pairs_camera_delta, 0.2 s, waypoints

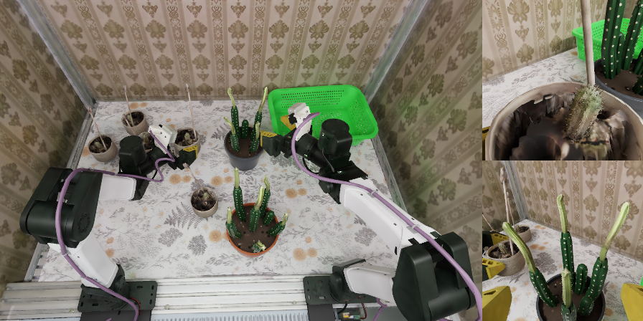R 91 -91 732, -68 -51 52, 73 -52 44, 78. L -177 -63 861, 68 -50 54, 73 55 -40, 84. Camera 840, 2 -54 -84

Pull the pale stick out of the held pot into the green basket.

R: position x=-35 y=-14 z=-43 rotation rx=+4.3 ry=-6.0 rz=-7.4 grip=-1 | L: position x=+7 y=-9 z=-51 rotation rx=+5.4 ry=+6.2 rz=+9.2 grip=-11
